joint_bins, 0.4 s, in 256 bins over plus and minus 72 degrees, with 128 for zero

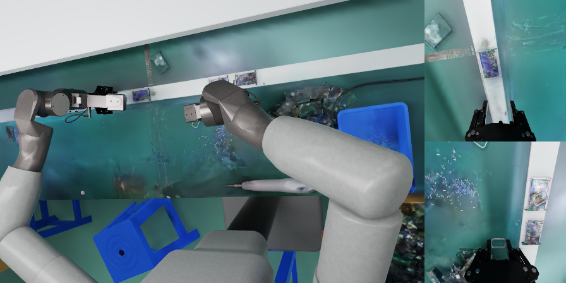R joints 103 12 -133 -87 68 45 30, 404 -57 50, 1 -1 -100, 100 -1 1, 28. L joints -87 56 105 -71 -5 4 -72, 477 393 65, 1 0 -100, -98 17 0, 46. Camera 384 -231 895, -8 33 -94, -11 -94 -32

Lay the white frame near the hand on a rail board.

116 120 131 163 108 118 153 0 128 128 128 128 128 128 128 167
